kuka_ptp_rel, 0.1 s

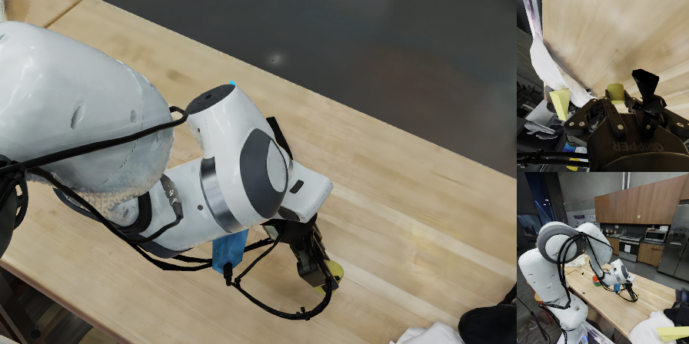R joints -2 -6 -28 -151 -62 146 83, 363 -280 64, -4 -51 -86, 87 41 -28, 34. Camera -100 -360 897, 57 23 -79, 38 -93 0

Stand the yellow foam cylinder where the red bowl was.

PTP_REL {A1 0.15, A2 -0.77, A3 2.03, A4 -1.77, A5 -2.02, A6 -2.32, A7 9.36}
GRIP(0.2)
